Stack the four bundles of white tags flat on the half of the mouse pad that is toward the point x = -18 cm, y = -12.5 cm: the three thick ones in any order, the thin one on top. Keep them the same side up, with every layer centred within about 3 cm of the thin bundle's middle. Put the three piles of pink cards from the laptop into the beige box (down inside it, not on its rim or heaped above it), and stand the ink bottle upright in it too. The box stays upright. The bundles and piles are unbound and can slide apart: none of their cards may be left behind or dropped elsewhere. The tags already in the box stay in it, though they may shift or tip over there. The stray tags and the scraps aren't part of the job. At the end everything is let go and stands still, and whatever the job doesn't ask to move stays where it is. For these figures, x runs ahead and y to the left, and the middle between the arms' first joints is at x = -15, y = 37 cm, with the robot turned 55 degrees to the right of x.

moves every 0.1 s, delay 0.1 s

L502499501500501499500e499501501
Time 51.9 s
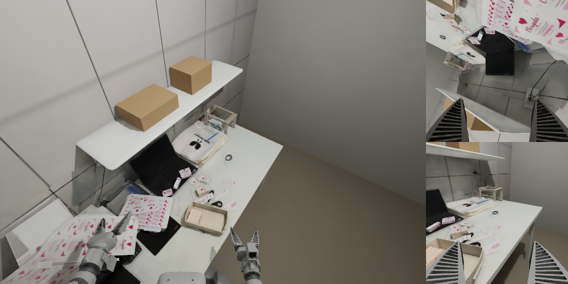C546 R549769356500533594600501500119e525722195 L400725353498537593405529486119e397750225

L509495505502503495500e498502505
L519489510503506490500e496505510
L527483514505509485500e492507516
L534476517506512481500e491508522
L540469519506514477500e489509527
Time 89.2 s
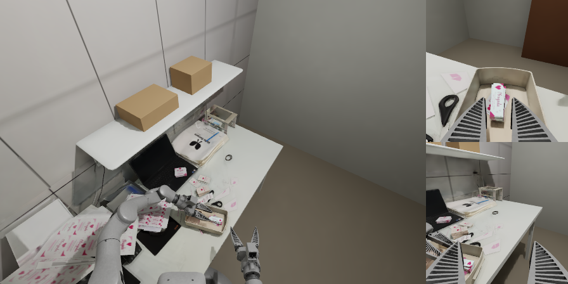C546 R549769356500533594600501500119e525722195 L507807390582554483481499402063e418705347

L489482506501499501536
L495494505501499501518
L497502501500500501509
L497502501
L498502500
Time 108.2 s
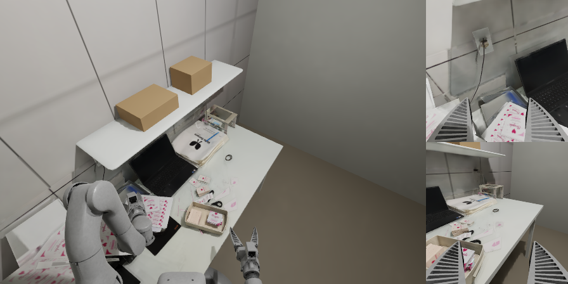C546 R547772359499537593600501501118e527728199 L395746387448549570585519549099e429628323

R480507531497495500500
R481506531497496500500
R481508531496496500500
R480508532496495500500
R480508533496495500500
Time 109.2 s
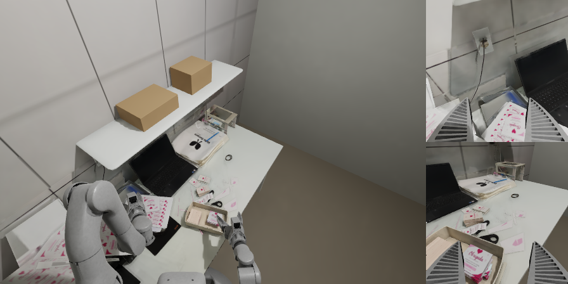C546 R530785384486554583599501516118e536763238 L395746387448549570585519549099e429628323

R486501523497496499500
R479507526494494499500
R477507533497492500500
R485501521496495500500
R493497509497498499500e557499537
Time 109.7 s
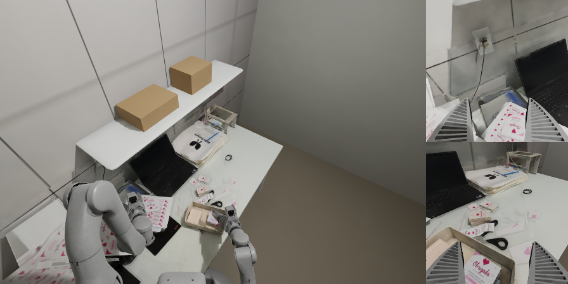C546 R524789396481559579597500523118e541769259 L395746387448549570585519549099e429628323

R486503513494497499500e567495551
R489508524492497496500e564492567
R487512533491495495500e553488577
R493507530493496496500e542487565
R494506534495497496500e528486559
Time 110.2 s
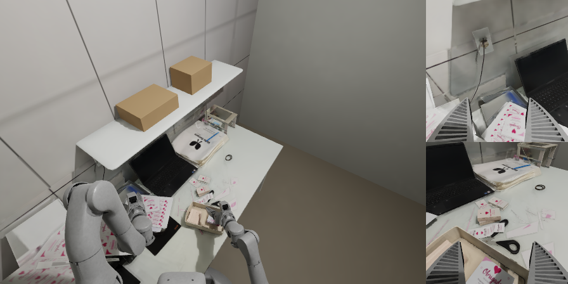C546 R514794401476566571595502530118e554767275 L395746387448549570585519549099e429628323

R492507537497498497500e513487549
R485508535497497498500
R489502523
R488502523499499500500
R481510525498498500500e508487529
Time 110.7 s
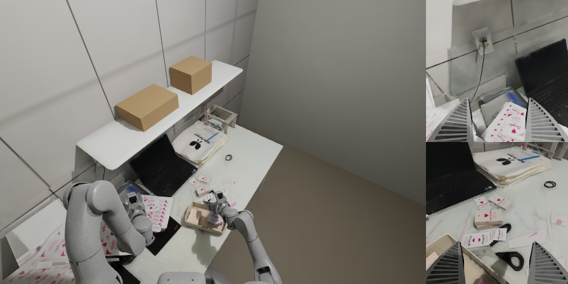C546 R510800414477572566594500534118e559762294 L395746387448549570585519549099e429628323

R480508529498498500500e511484532
R496501526
R493499521501499500500
R488504516
R490503516500499501500
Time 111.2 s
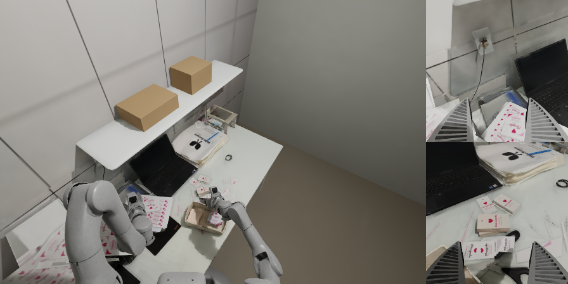C546 R504805424476573563593499536118e560758304 L395746387448549570585519549099e429628323

R490501513e505489516
R492500512499499501500e507489515
R499497513
R495497509
R492499506
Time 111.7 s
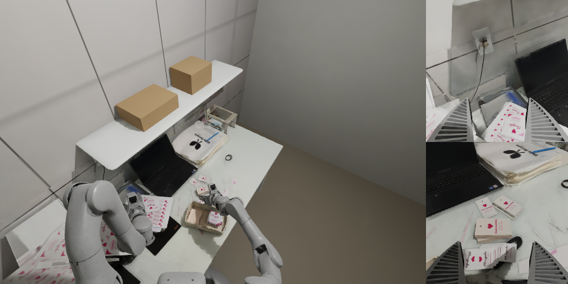C546 R501807428475574562593500537118e561754310 L395746387448549570585519549099e429628323

R493499506
R493499506e504493508
R493500506500499500500e505492509
R499496508
R498495505
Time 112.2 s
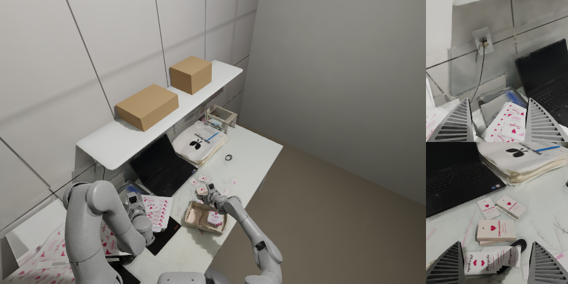C546 R500808430475575562593500538118e561753312 L395746387448549570585519549099e429628323

R496497501
R496498500
R496498500
R497499500
R498499500
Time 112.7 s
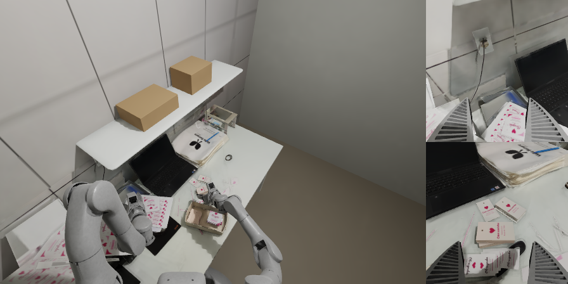C546 R499808431475575562593500538118e561752313 L395746387448549570585519549099e429628323

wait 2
R496509508
R493517515
R493519519
R494519519
R496515514
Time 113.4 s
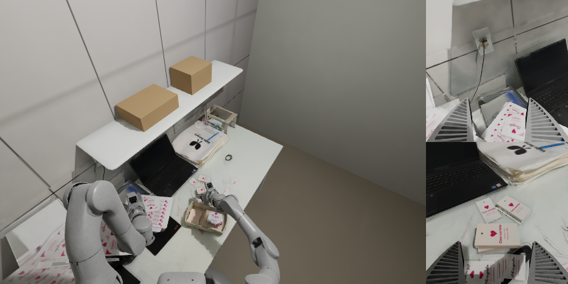C546 R496816436474575561592501538118e558751315 L395746387448549570585519549099e429628323

R498510509
R499506504
R500504502
R501502501500500500478
R501501501500500500478
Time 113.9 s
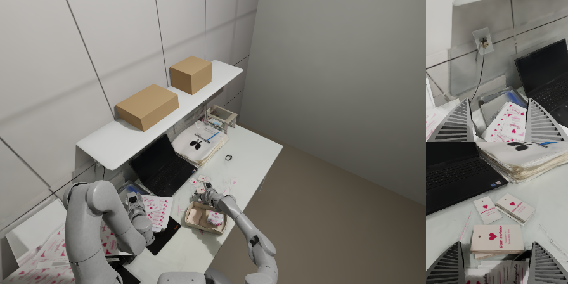C546 R495820438474575561593501538105e556751316 L395746387448549570585519549099e429628323

R501500501500500500463
R501500501501500500474
R501500501501500500482
R501501500500500499482
R501501500500500499482
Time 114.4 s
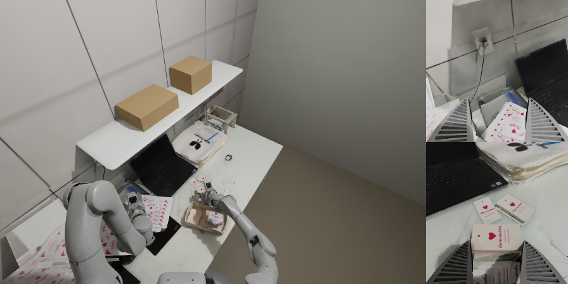C546 R495819439474574562593501538087e556751316 L395746387448549570585519549099e429628323

R501498500
R501495500
R501488499
R501482498
R502480497
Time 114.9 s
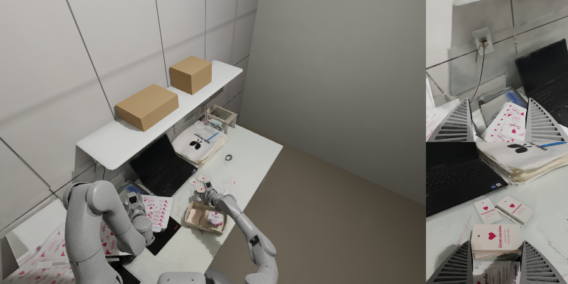C546 R495816438475574562593500538087e556751316 L395746387448549570585519549099e429628323

R502480497
R502489498
R501496499
hold
hold
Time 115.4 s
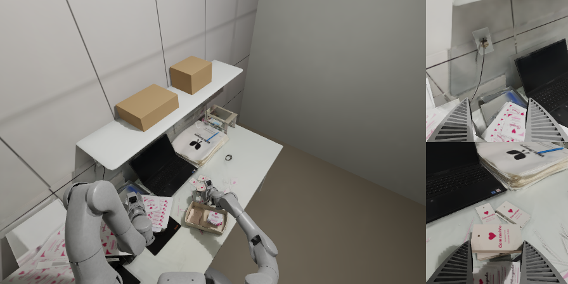C546 R496811437475574562593500538087e557750317 L395746387448549570585519549099e429628323

hold
R490496495500498500490e501499500
R461489481502491500490e501499500
R426482457504483500490e502499500
R402479430505476500490e504499500
R396480403504472500490e505497501
R405485380502471500490e507496502
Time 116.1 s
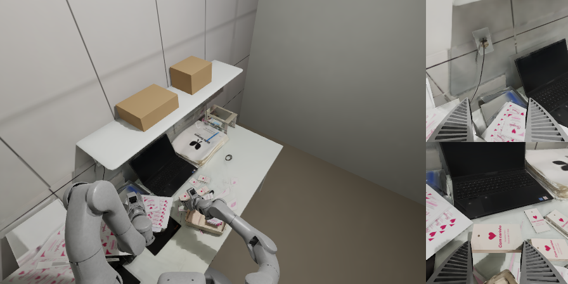C546 R453805400453573550571497570087e559750316 L395746387448549570585519549099e429628323

R425490370500472500490e508496501
R449494375498475500490e508496501
R470496396497480500490e507497501
R486496437498488501490e505497501
R495497476500496501490e503498501
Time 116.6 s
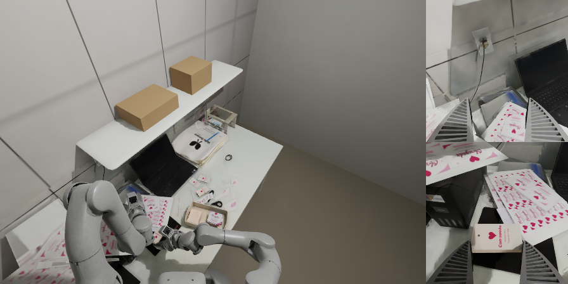C546 R434804351440574529543500590087e562749316 L395746387448549570585519549099e429628323

R499498496
hold
hold
hold
R500511500500506500490
R501523499500511500490
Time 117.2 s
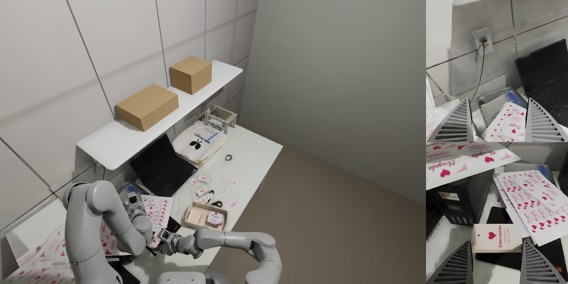C546 R434805351441574532546499589087e562750314 L395746387448549570585519549099e429628323

R501533495499514500490
R501535496499515500490
R499531495498509501490
R498525495498503501490e497512480
R500517498e498508485
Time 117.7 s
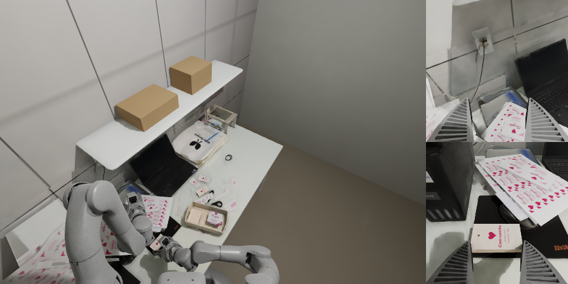C546 R434820350447574541562500579087e559758304 L395746387448549570585519549099e429628323

R500513496
R500506498
R499502499
R499501499500500500526
R499501499500500500526
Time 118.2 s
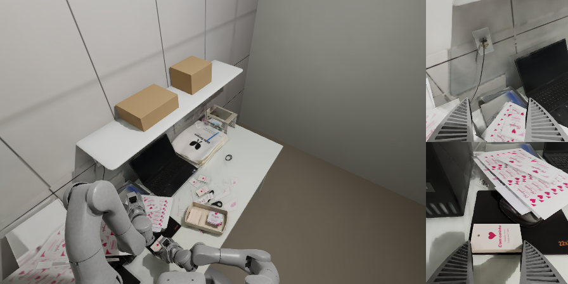C546 R435822350447574541562500579092e559759301 L395746387448549570585519549099e429628323

R499501499500500500519
hold
hold
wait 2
R501490500501500501500
R501479499502500502500
